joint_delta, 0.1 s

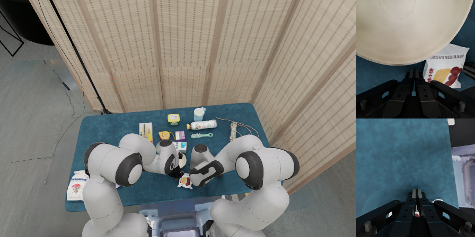R joints -47 20 58 -159 -27 154 93, 287 -117 22, -24 4 -97, -95 18 24, 2. L joints 5 20 -35 -148 -13 154 -49, 310 -4 23, -29 -18 -94, -19 -95 24, 1. Camera -85 -2 1257, 57 -1 -82, -2 -100 0

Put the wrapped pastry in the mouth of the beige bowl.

R459485560490531493491499 L515476482486481491512499
